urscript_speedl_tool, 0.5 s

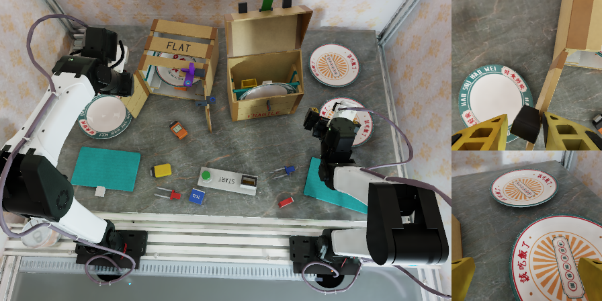R 314 766 366, 25 45 86, 95 5 -30, 94. L -309 686 427, -14 89 43, 99 16 -2, 31. Camera 844, -1 95 32, 100 1 0

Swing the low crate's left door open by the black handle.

speedl(in_tool([0.000, 0.000, 0.000, 0.00, 0.00, 0.00]), a=5) # right
rq_move(0) # right
speedl(in_tool([-0.005, -0.008, 0.005, 0.01, -0.02, 0.04]), a=5) # left
rq_move(174) # left
